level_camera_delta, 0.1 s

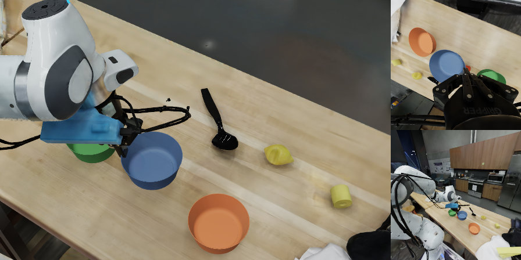R -142 771 551, 21 98 -4, -96 22 19, 2. Camera 897, 0 79 62, 100 0 0

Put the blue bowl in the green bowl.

R445502545499501499498
